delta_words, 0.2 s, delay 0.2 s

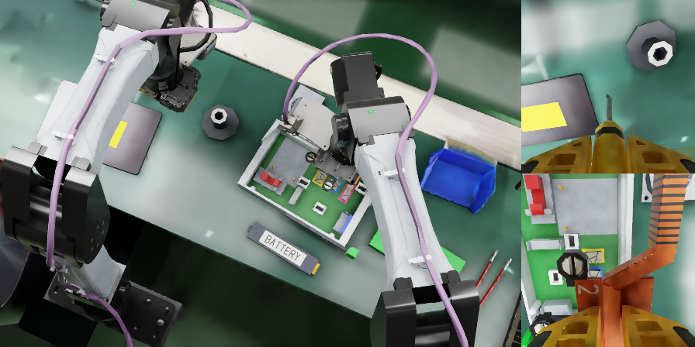R 118 946 258, -9 99 11, 52 -5 85, 10. L -137 919 348, 1 100 0, 85 -1 -52, 19. Camera 1064, 0 97 24, 100 0 0

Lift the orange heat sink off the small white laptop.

R right 60 down 3 away 39 tipnear 4 ccw 6 tipright 1 close 9 L right 0 close 14
